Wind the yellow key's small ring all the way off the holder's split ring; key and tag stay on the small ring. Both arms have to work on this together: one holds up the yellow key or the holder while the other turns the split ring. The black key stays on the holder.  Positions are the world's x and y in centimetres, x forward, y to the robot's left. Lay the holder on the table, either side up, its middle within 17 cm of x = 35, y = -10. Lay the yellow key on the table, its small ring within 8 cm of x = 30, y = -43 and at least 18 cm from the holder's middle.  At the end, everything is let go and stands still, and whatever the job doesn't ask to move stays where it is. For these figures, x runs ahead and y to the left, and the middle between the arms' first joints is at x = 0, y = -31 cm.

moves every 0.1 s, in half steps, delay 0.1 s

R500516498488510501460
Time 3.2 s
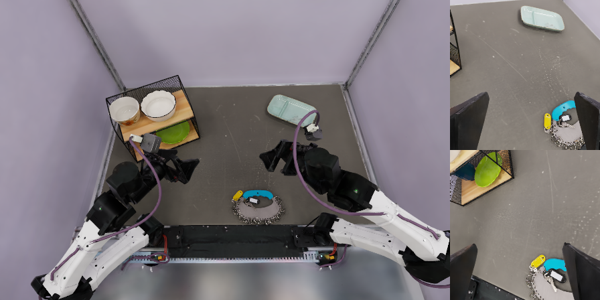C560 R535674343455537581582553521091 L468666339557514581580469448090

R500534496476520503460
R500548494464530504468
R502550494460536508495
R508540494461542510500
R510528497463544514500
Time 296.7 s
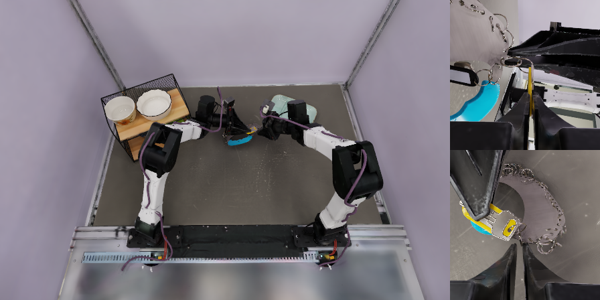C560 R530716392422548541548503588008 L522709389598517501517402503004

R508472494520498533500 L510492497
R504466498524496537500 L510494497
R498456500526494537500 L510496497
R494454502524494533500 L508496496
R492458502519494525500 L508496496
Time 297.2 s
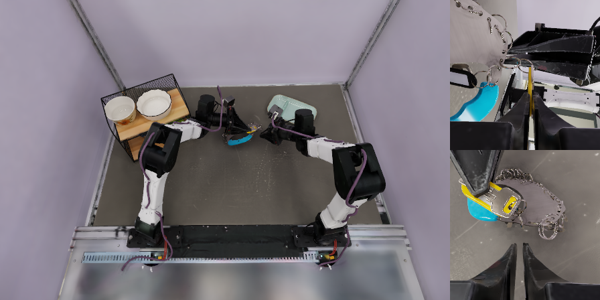C560 R532717390418534546549503587008 L522708389599517501517401503004

R492466502513494519500 L508498496
R496478500507494512500 L508498496
R498488496504494508500 L508498496
R500496494500496506500 L508498496
R500500492498496506500 L506498498
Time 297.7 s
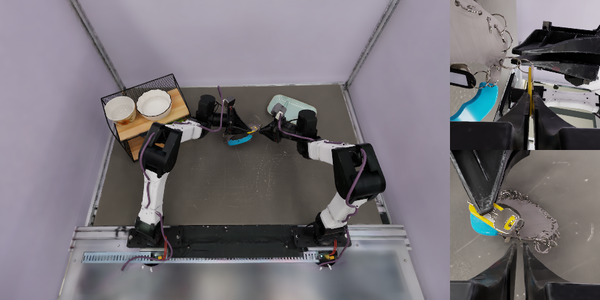C560 R531712392415524547548499588008 L522708389599517501517401503004

R500502492498496504500
R500504494 L500498504
R498504498 L500500504
R498504498
R500504500
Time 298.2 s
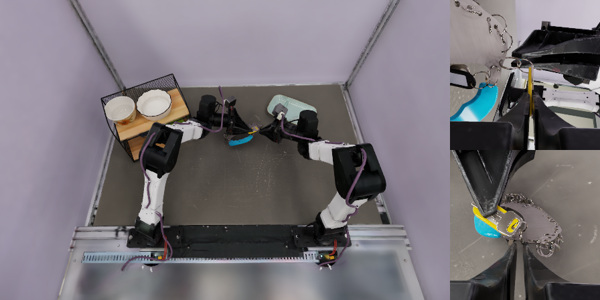C560 R531712391414522545546500589008 L523708389599517501517401503004

hold
hold
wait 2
R502502504498492500500
R504502508498484500500
R503500510500478500500
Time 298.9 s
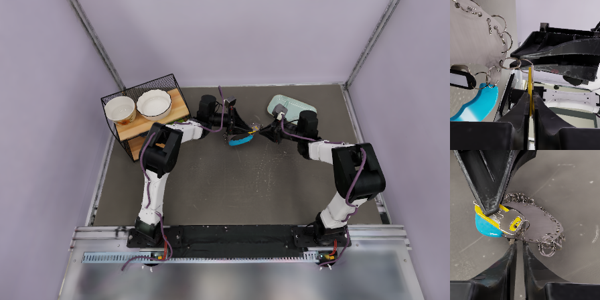C560 R531713390413522544545502589008 L523708389599517501517401502004

R501490514504474498500
R493486510506474498500
R488488505504476498500
R486494501502482500500
R486496501502488500500
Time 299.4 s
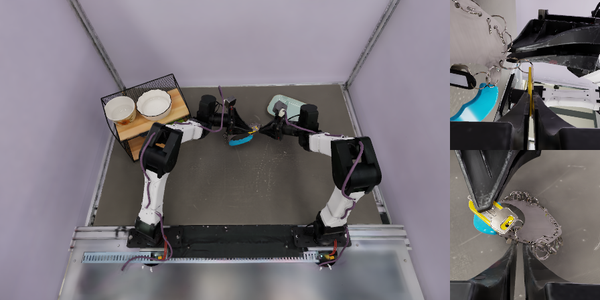C560 R531714393408523533535503594008 L523708389599517501517401502004

R486494501504492500500
R486490505504494500500
R488486505506494500500
R490484507506496500500
R492482508506496500500
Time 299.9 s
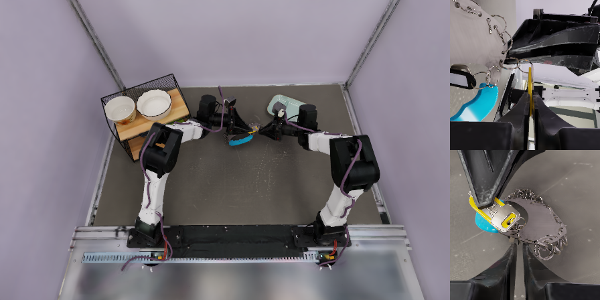C560 R531715392408523531533504594008 L523708389599517501517401502004

R492482508506496500500
R492482508506496500500
R492486506506496500500
R494492502
R494500498
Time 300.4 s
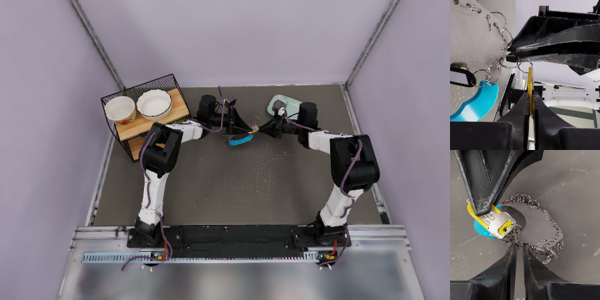C560 R531713394407522531532502595008 L523708389599517501517401502004

R496500498
R496502498
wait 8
R500500498500496500500
R498500498500492500500
R496500498500490500500
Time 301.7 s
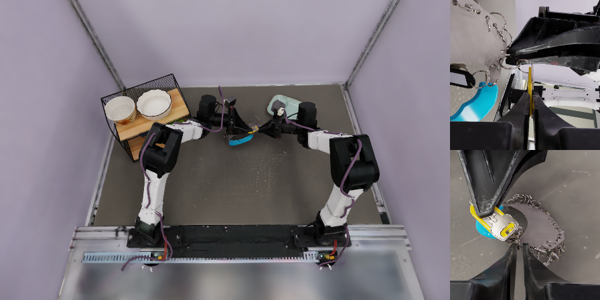C560 R530713393407522530531501595008 L523708389599517501517401502004

R498500496500488500500
R498500494500490500491
R500500494498494500491
R502500496
R504500498
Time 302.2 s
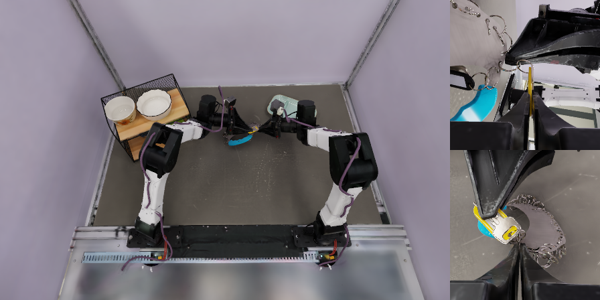C560 R529713393406522525526501597002 L523708389599517501517401502004

hold
hold
hold
hold
hold
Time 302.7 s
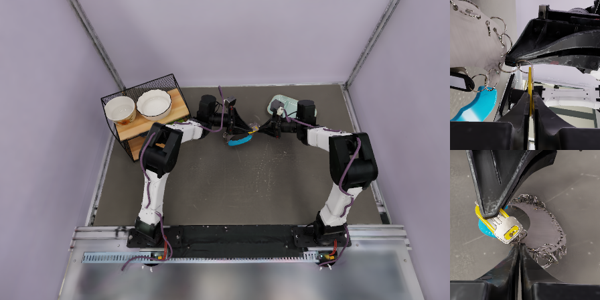C560 R529713393405522524525502597002 L523708389599517501517401502004

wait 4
R500500500502504502498
R500500500502510506498 L498502498
R500500498504514508498 L498504496
R502502498505520510498 L498506496
R504500502503524510498 L498508494
R506500502503526510498 L496510494
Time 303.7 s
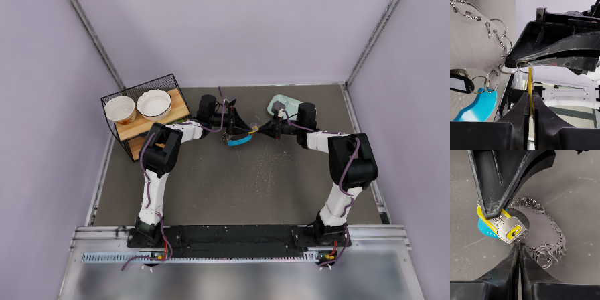C560 R529713392405517527528500596002 L523708389599517501517401503004

R506500502501526510498 L496512494
R504498502501526510498 L496514494
R504498502503528510498 L496516492
R504498504503528510498 L496518492
R504496504504522508498 L496516492
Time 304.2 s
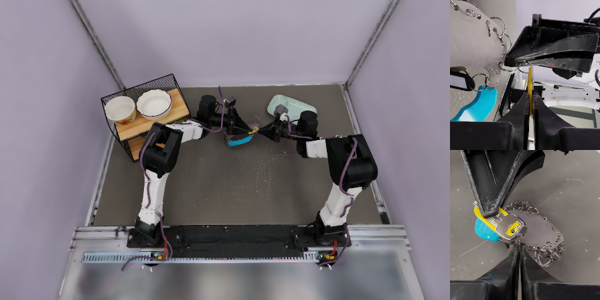C560 R529714392408512537538501593002 L523708389599517501517401503004

R504494506502518506498 L498514494
R502496506502514504498 L498514494
R502498504502512504498 L496516492
R502498502502510502498 L496518492
R502500502502508502498 L496518492
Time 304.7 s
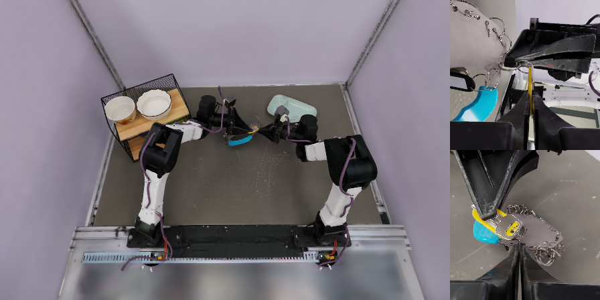C560 R529713392410509542543502590002 L523708389599516502516401501004

R502498504502506502498 L498514494
R502494504 L498510498
R502496504 L500506498
L500506498
L500506498
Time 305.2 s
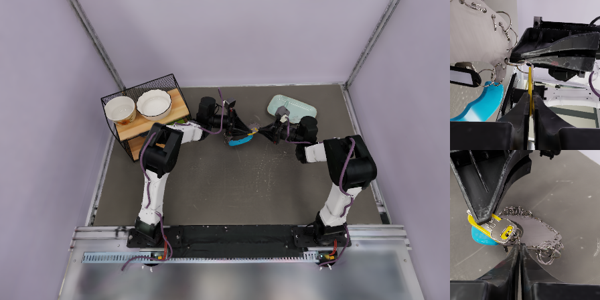C560 R530713392411508545546502589002 L523710388599516501516401501004

L500506500
L500506500
L500506500
L500506500
L500504500
L500506500
L500504500
L500504500
L500504500
L500504500
L500504500
L500504500
L500504500
L500504500
L500504500
L500504500
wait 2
L500502500
L500498502
L502494504
L502492506
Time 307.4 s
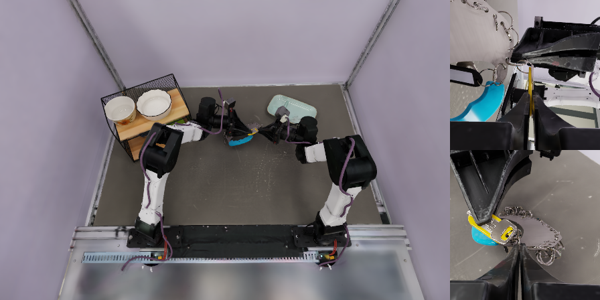C560 R530713392411508545545502589002 L523710388599517501517401502004

L502488506
L502484508
L502484506
L504484506
L504484506
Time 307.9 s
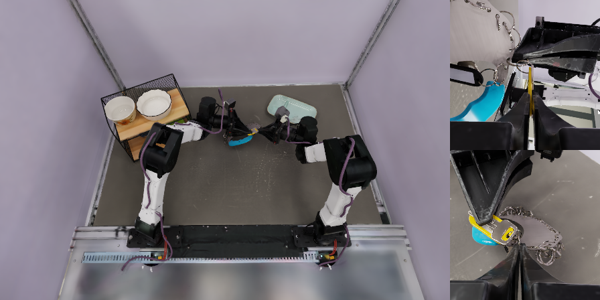C560 R530713392411508545545502589002 L523710388598517501517402504004

L504484506
L502484506
L502484506
L502486506
L502490504
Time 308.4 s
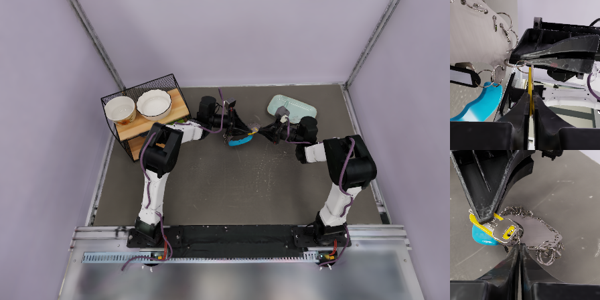C560 R530713392411508545545502589002 L523709388599517501517402503004

L502494500
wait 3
L500496500
L500494500
L500492500
L500490500
L500490500
L500492500
L500490500
L500490500
L500490500
L500490500
L500490502
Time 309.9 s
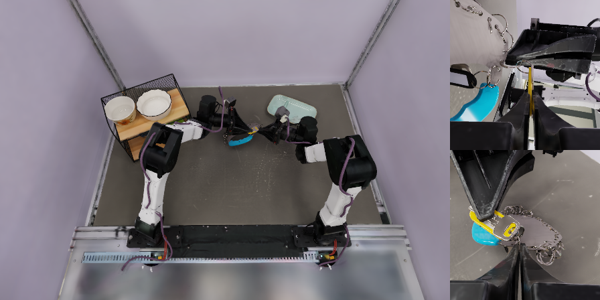C560 R530713392411508545545502589002 L523709389599517501517402503004

L500490502
L500490502
L500490500
L500492500
L500494500
L498494500
L500492500
L500494500
L500494500
L500494500
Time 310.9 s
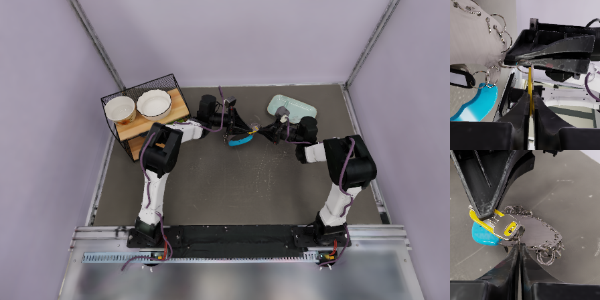C560 R530713392411508545545502589002 L523708389599517501517402503004

L500494500
L500496500
L500496500
L500496500
L500496500
L500496500
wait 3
L500496500
L500494500
L500490500
L500488500
L500490500
L500490498
L500492498
R500504498 L500492498
L500492498
R500504498 L500492498
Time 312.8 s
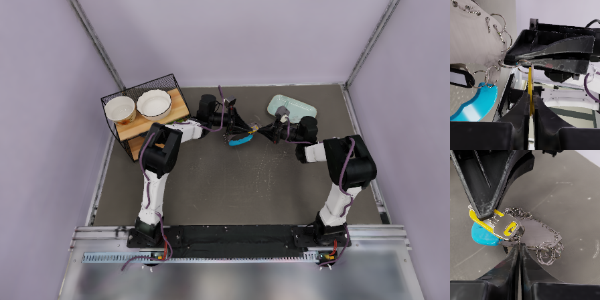C560 R530713393411508545545501589002 L523708389598517501517402503004

L500492500
L500492500
L500492500
L500492500
L500494500
L500492500
L502494500
L500494500
L500494500
L500494500
L502494500
L502494500
L500494500
L500494500
L500494500
L500494500
L500494500
L500496500
L502496500
R500504498
R500504498
R500504498
R500504498
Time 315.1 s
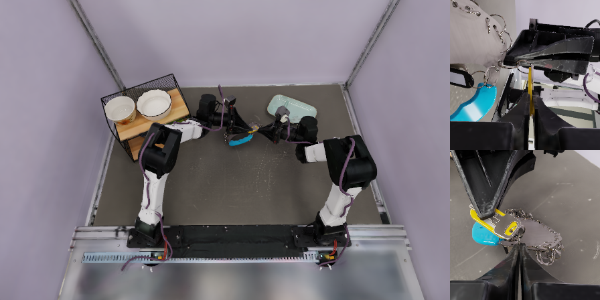C560 R529712392411507544545501589002 L523707389598517501517402503004

hold
L500500498
L502502498
L502504498
L504506498
L504506498
L504506498
L504506498
L504506498
L504506498
L504506498
R500504500 L504506498
R500504498 L502508498
R500506498 L502508498
R500506498 L502508498
